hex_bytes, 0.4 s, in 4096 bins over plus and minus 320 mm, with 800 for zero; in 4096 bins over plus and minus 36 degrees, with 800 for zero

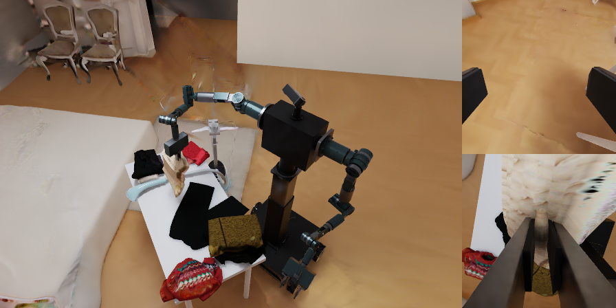R -328 1384 1357, -4 100 -1, 65 3 76, 9. L 300 1660 651, -49 66 -58, -76 0 65, 80. Base. Head -29 49. Camera 1845, 0 71 71, 100 0 0

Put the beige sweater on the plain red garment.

9C582A7FC7D184B7BAFFF800800800800800800000800800800800800
